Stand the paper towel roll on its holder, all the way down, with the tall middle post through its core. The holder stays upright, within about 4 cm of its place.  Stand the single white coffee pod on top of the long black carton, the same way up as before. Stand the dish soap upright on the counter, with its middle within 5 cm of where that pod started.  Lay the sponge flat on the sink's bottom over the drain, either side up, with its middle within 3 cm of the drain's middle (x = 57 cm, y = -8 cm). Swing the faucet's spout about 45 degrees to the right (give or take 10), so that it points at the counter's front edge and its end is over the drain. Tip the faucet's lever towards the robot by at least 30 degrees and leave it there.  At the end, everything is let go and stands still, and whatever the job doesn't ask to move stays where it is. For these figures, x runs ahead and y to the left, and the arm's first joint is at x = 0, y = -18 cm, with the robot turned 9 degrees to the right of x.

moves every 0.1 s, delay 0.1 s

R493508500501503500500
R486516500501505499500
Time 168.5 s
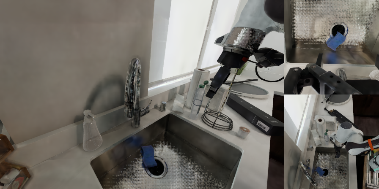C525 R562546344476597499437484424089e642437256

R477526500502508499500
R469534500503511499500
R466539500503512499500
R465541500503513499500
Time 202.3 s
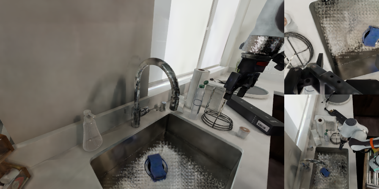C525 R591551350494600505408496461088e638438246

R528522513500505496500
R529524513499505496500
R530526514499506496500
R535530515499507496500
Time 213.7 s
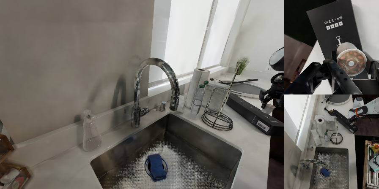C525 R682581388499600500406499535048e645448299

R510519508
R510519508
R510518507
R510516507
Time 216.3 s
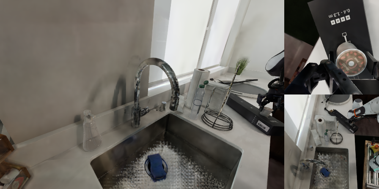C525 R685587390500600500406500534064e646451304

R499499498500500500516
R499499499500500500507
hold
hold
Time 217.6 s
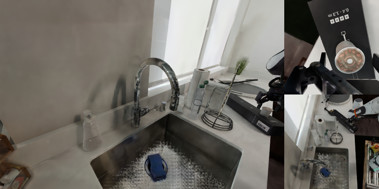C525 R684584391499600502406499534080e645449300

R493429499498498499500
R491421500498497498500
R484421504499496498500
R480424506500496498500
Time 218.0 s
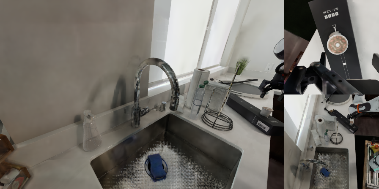C525 R679560393497600504404496529080e643443289

R474430509500494497500
R470434511500493497500
R464439515500492496500
R460442517501491496500
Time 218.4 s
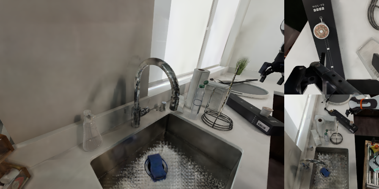C525 R669542396497600508402495521080e641440281

R456446520501490496506
R454449521501489496506
R458460521501490496506
R463469520501492496500
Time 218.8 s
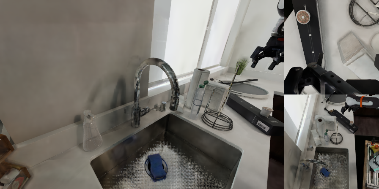C525 R653526402496599512400495508086e639439277

R467477519500493496500
R480486514499495496500
R479491516499495496500
R475495519499495496500
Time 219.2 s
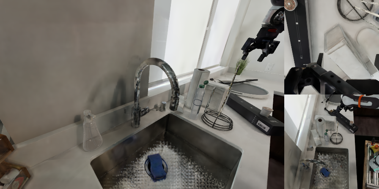C525 R642519406495599515400495500087e638439277

R468497522500494496500
R475499521499495496500
R474503523500495496500
R472507525500495496500
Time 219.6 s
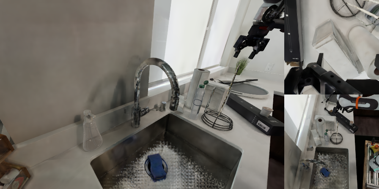C525 R631518410494598516400495493087e636440279

R467510528501495496500
R474509526501496496500
R473513528502496496500
R472517529502497496500
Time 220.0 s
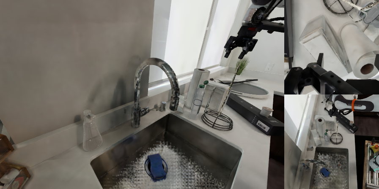C525 R621519413494598517401496487087e634441283

R468520531502496496500
R475517527502498496500
R477518527502498496500
R481517526502499496500
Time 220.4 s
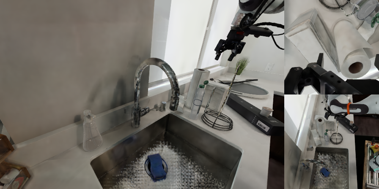C525 R611524417493598518402496481087e632442287

R483517525502499497500
R485516523502500497500
R487514522501500497500
R491511520501501497500
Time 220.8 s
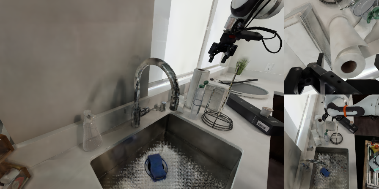C525 R606527420492598519403497478087e630444290

R493510519501501497500
R494509518501502497500
R494510517501502497500
R494510517501502497500
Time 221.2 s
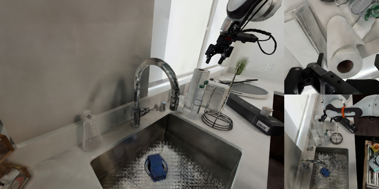C525 R603529421492598519403497477087e629444292

R494510518502501497500
R495510517502501497500
R497508516501502497500
R499507515501502496500
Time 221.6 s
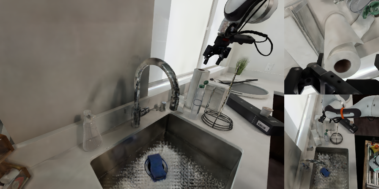C525 R601530423492598519403497476087e629445293

R501505514501502496500
R501505514501502497500
R502505513501503497500
R502505513501503497500
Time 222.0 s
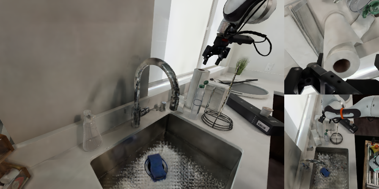C525 R601530423493598520403497476087e628446294

R501505512500502497500
R500504509
R500503506
R501500502
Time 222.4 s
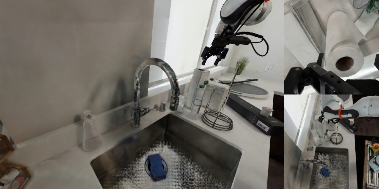C525 R601532426495598520403500478087e628447296

R502499499
R502498497
R502498496
R502499495
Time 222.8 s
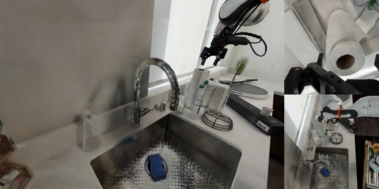C525 R601532427495598521402500478087e628447297

R502499495
R501499495
R501499495
R500498496
R500498497
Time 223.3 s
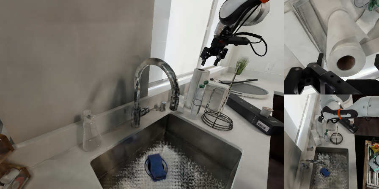C525 R601532427496598520402500478087e628447297

R500499497
R501500498
hold
R501501498
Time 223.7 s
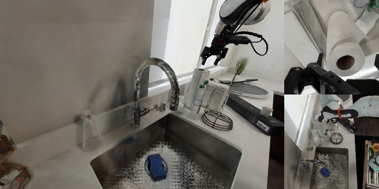C525 R601531426496598520402500478087e628447297

R500501498
R500501498
hold
hold
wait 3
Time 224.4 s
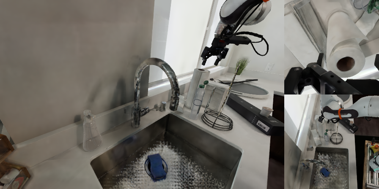C525 R601532425496598519402500478087e628447297

hold
R498510503
R497519505
R496528507
R495532511
R495531514
R495527517
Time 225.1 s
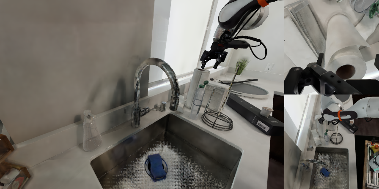C525 R601540425496598518403500478087e627448298

R495521519
R495517519
R495513519
R495509518
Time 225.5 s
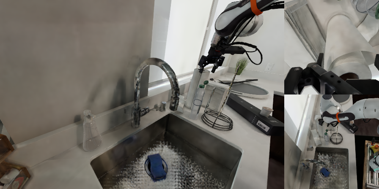C525 R601544426496598518403500478087e626449301

R494507520
R494506521
R494506523
R494507523
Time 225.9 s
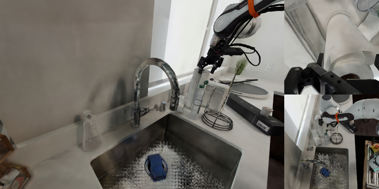C525 R600545428496598518403501478087e626450302

R494506521
R495505519
R495504517
R496504515
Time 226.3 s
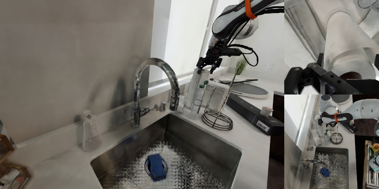C525 R600546429496598518403501478087e626451304

R496503514
R496503514
R496503513
R497503510
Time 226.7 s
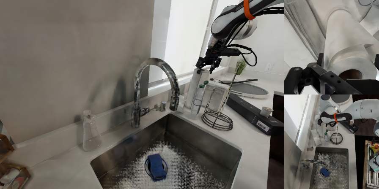C525 R599546431496598519403501477087e625452305

R498502506
R499501502
hold
R500499498
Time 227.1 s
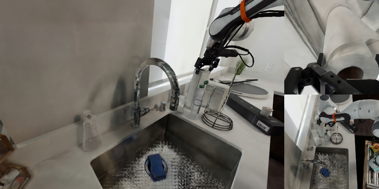C525 R599547433496598520402500478087e625453307

R500498498
R500499498
R500499498
R501499498
R501499498
R501499498
R501499498
R501499498500500500460
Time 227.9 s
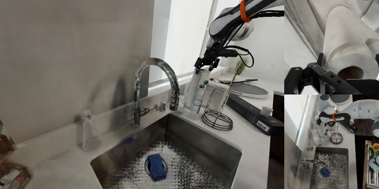C525 R599547434496598520402500478086e625453307

R501499498500500500460
R500499497500500500460
R500499497
R500499497
R500499497
R500499497
R500499498
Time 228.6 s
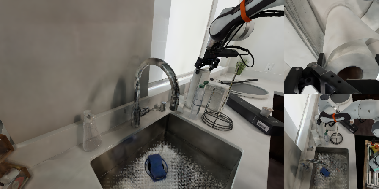C525 R599547433496598520402500478086e625453306

hold
R499489500
R499480500
R499461500
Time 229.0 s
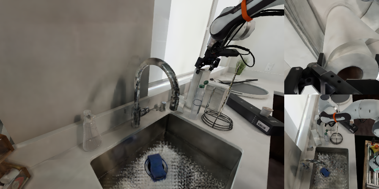C525 R599545433495598520402500478086e625452305

R500445499
R501431497
R501423496499501500490
R502421494499502500490
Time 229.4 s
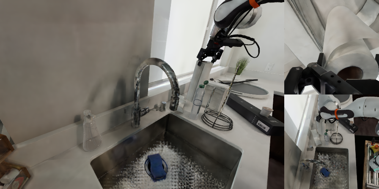C525 R599524432494597522402499478086e627449300

R503422493500503500490
R505424490500505500490
R505426489500506500490
R506427486500507500490
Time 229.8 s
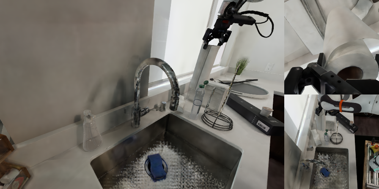C525 R600504429494597525402499479086e628446295

R507427484500508500490
R508427483500509499490
R509427483501510499490
R511428482501511499490
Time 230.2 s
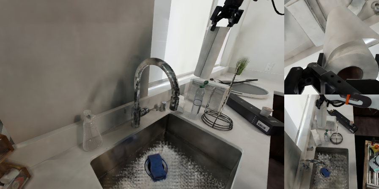C525 R601481423493596527402497483086e629443290

R513429481501511498490
R519436472500513498490
R525443465499514497490
R528461461497515496490
